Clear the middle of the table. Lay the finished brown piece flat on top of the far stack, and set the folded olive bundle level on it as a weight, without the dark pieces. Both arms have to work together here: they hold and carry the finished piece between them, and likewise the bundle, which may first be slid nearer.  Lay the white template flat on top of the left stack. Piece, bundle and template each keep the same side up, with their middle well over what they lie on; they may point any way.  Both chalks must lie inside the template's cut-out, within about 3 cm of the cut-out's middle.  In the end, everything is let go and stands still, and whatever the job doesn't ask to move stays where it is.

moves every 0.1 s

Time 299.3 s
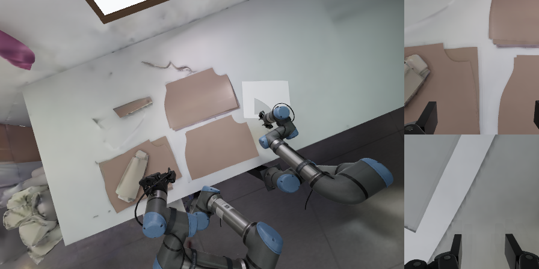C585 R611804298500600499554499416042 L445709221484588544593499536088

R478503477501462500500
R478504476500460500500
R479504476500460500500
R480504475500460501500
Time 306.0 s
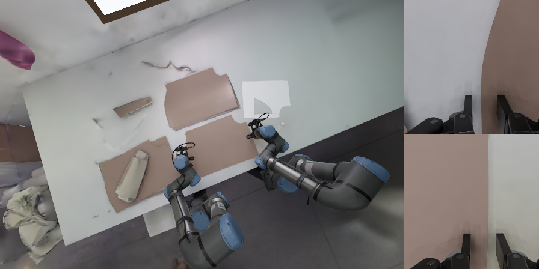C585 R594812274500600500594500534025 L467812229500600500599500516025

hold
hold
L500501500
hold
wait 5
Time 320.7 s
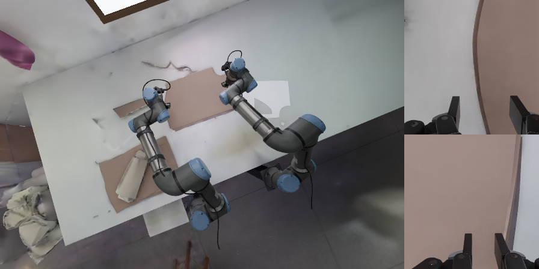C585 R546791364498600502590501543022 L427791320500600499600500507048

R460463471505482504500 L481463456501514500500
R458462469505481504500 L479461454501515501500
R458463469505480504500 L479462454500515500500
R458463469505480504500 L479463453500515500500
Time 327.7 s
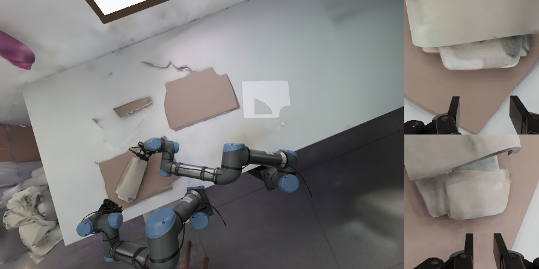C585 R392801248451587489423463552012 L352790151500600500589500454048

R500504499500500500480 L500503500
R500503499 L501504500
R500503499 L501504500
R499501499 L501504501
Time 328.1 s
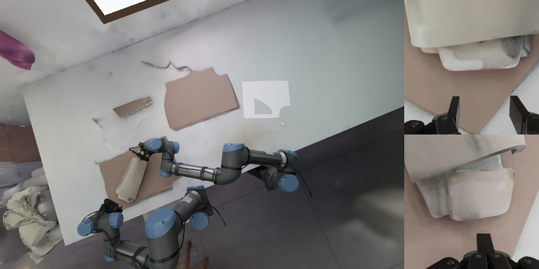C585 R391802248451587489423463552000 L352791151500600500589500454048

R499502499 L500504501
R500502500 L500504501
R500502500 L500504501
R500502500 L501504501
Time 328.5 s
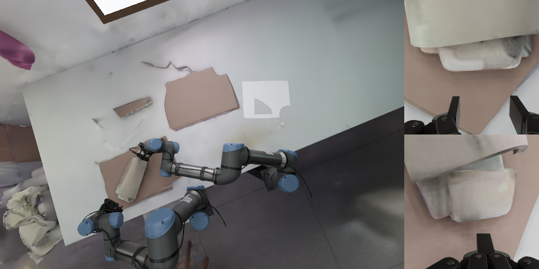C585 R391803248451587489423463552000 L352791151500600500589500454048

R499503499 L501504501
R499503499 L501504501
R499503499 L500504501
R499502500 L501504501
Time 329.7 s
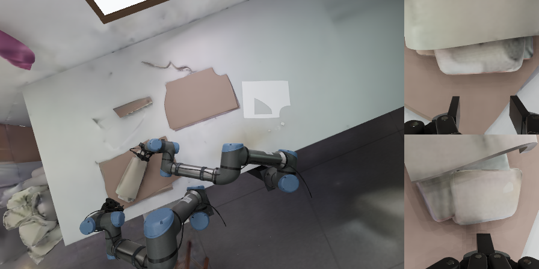C585 R391805247451587489423463552000 L352794151500600500589500454048

R500502499 L500504502
R499502499 L501505501
R500502500 L501505501
R499502500 L501505501
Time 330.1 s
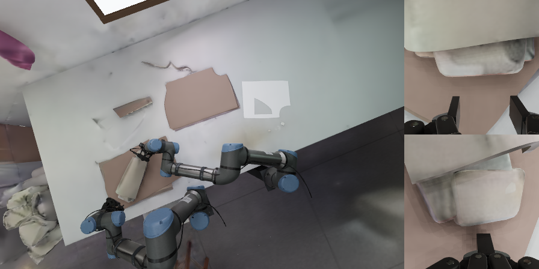C585 R391806247451587489423463552000 L353795151500600500589500454048

R500501500 L500504501
R500502500 L500504501
R500502499 L501504501
R499501499 L501504501
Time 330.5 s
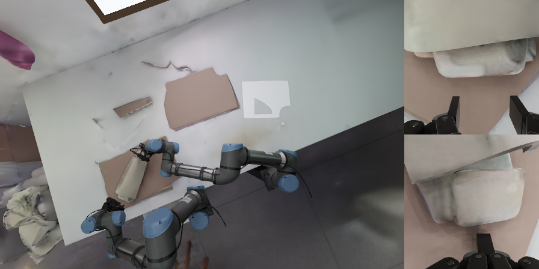C585 R391807247451586489423463552000 L353796151500600500589500454048

R500502499 L501504501
L500504501
R500502500 L500505501
L500505501
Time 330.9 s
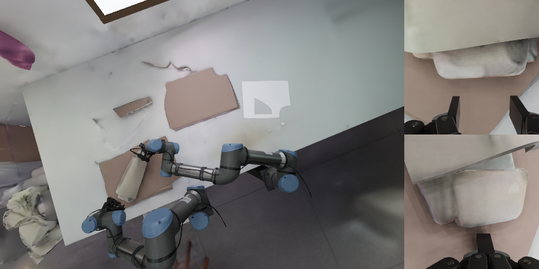C585 R391807247451587489423463552000 L353797151500600500589500454048

L500505501
R500501500 L501504501
L501504501
R500501500 L501504501
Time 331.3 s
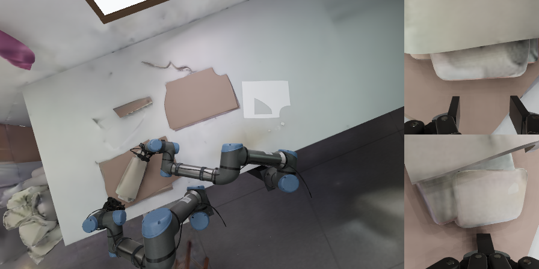C585 R391807247451586489423463552000 L353798151500600500589500454048

R500502499 L500504501
L500505501
L500505501
L500504501
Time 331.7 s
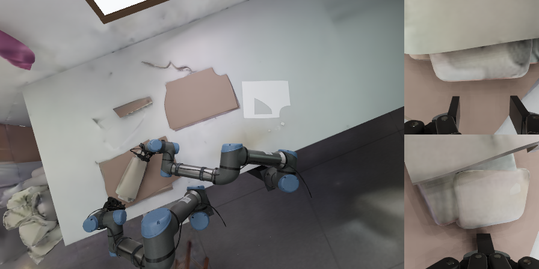C585 R391808246451587489423463552000 L353799151500600500589500454048

R500501500 L501504501
L501504501
L501504501
L500503501
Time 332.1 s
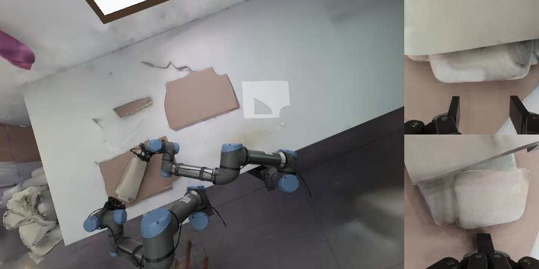C585 R391808246451586489423463552000 L353800151500600500589500454048

L500504501
L500504501
L500505501
L501504501
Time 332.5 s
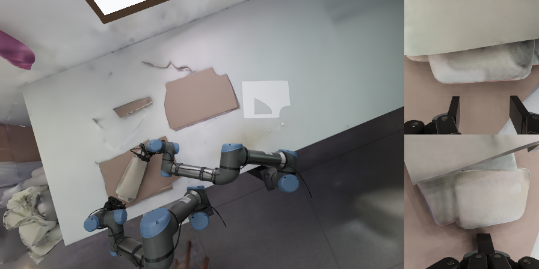C585 R391808246451586489423463552000 L353801151500600500589500454048

L501505501
L500504501
L500504501
L500504501
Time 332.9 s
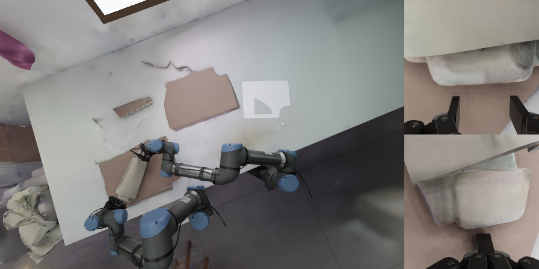C585 R391808246451586489423463552000 L353802151500600500589500454048

R500501500 L500504501
L500505501
L501504501
L501504501
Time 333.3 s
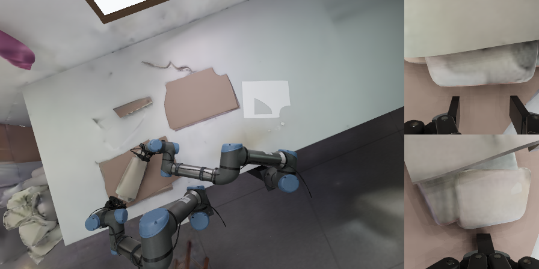C585 R391808246451586489423463552000 L353803151500600500589500454048

L501504501
L500504501
L500504501
L500504501
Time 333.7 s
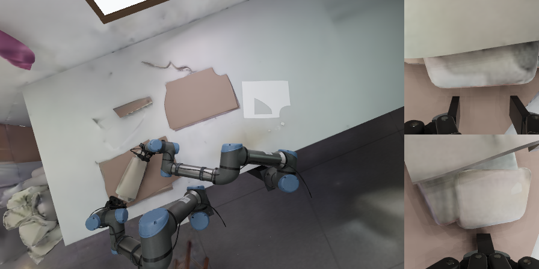C585 R391808246451586489423463552000 L353804151500600500589500454048

L500505501
L501505501
L501505501
L501504501
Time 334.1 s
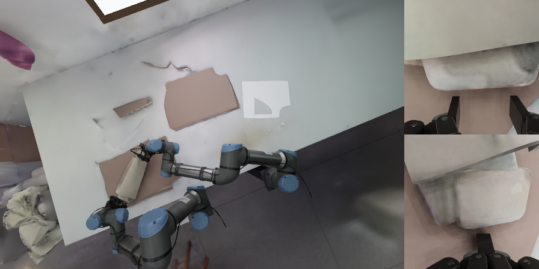C585 R391808246451586489423463552000 L353805151500600500589500454048

L500504501
R500501500 L500504501
L500504501
L500504501
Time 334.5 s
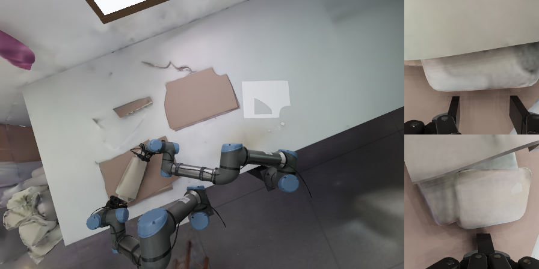C585 R391808246451586489423463552000 L353806151500600500589500454048

L501505501
L501505501
L501505501
L500504501
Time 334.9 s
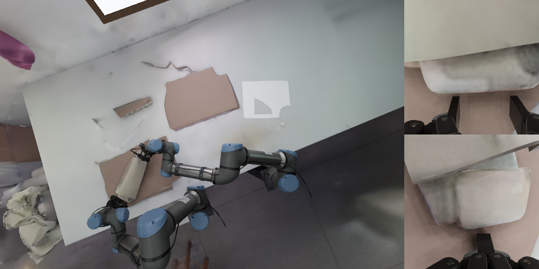C585 R391808246451586489423463552000 L353807151500600500589500454048

L500504501
L500504501
L500504501
L501505501
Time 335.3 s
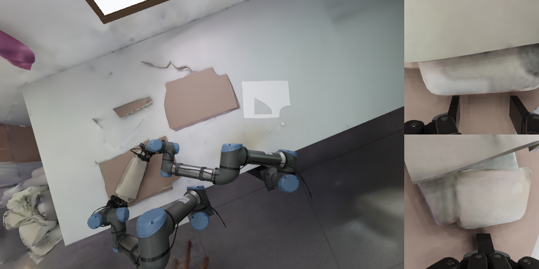C585 R391808246451586489423463552000 L353807151500600500589500454048

L501505501
L501504501
R500501500 L500503501
L500502501
L500502501
hold
R500501500
hold
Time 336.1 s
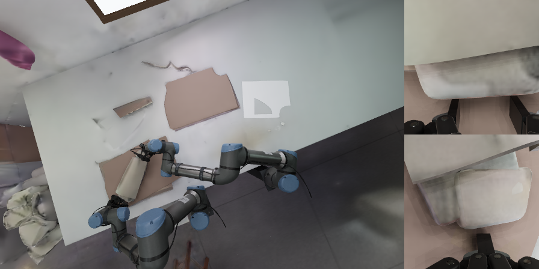C585 R391809246451586489423463552000 L353809151500600500589499454048

R500500500
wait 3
L501499502
R500498499 L502499504
R500498499 L502499504
R499498498 L503499504
R498498497 L503499504
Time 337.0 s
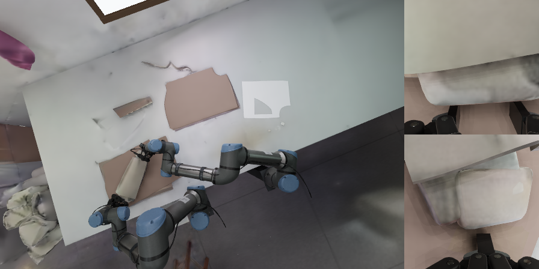C585 R391809246451587489423463552000 L353809152500600500589499454048

R498498496 L503499505
R498499496 L503499504
R499499497 L502499503
R498499497 L502499503
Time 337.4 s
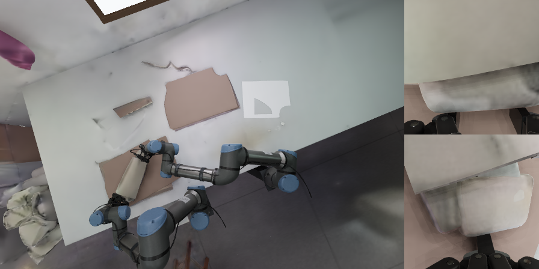C585 R390809245451587489423463552000 L354809154501600500589499454048

R498499498 L502499503
R498499498 L502499503
R499499498 L502499503
R499499497 L502499503
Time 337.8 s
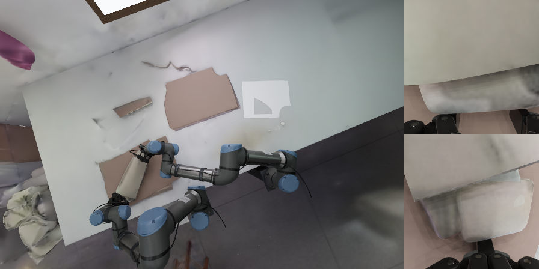C585 R390808245451587490423463552000 L354809155500600500589499454048

R498499497 L502499503
R498499496 L502499503
R498499496 L502499503
R499499496 L502499503
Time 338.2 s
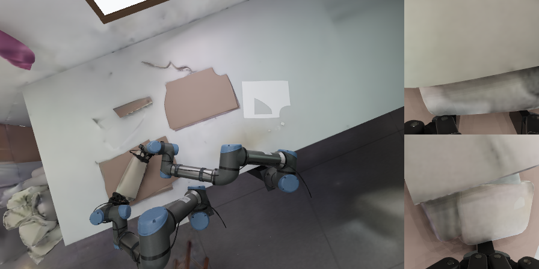C585 R390809245451587490423463553000 L355809155500600499589499454048

R498499495 L502500504
R498499495 L502500504
R498499494 L503500505
R498499493 L504500505
R498499493 L503500504
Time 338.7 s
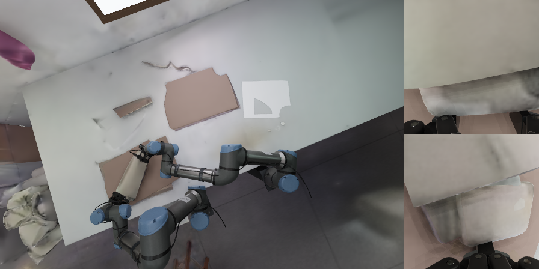C585 R389809245451587490424463553000 L355808156500600499589500455048

R498499492 L503500504
R498498492 L503500504
R498498492 L503500504
R498498492 L503500504
R498498492 L503501504
R498498492 L503501504
R498498492 L503501504
R498498492 L503501504
R499487494 L504489505
R500475496 L505478507
R511464509 L513467521501502500500
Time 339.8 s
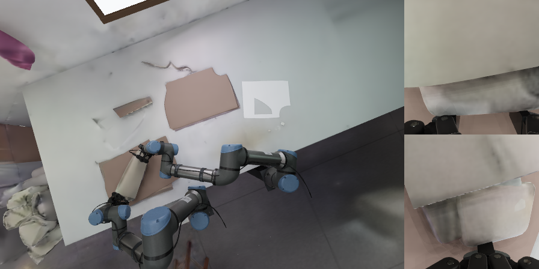C585 R390807245452587490423464553000 L355805156500600499589499455048

R521459521499500501500 L520467534
R531458531499502501500 L528466546501503500500
R532458534 L530467548501503499500
R533458536499502502500 L532467550501504499500
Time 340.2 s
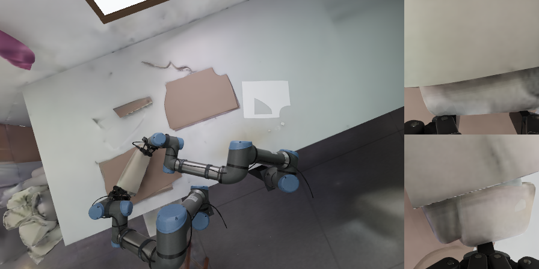C585 R402793259452587492425464555000 L364791171500600499587500452048

R533458535499501502500 L532467549501503499500
R534458535499502502500 L531467549501503500500
R533458535500502501500 L531466549501503500500
R534459535499502501500 L531466550501504500500
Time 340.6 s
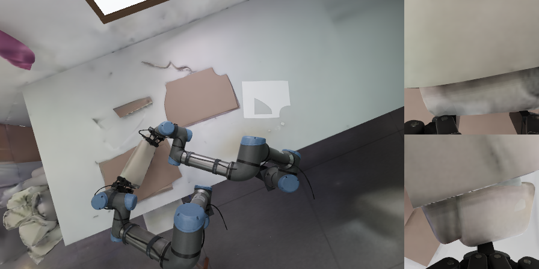C585 R416780274452587494427464558000 L375779188499600499586500449048

R533459535499502501500 L531466550501504499500
R534460535 L531466550501503499500
R533459535500502502500 L531465550501503500500
R534460534 L532466550501503500500
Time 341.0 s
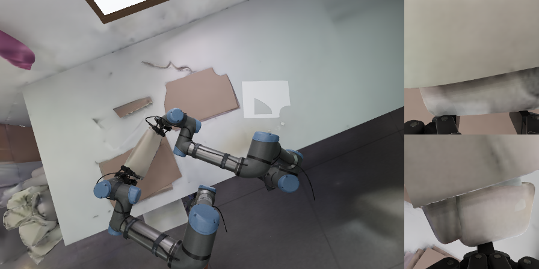C585 R429768289451587495429464560000 L385767205500600499584500446048

R533460534499502501500 L531466549501504500500
R529463530499501501500 L529470544501503499500
R525466526 L526472539501503500500
R513477512 L517484524
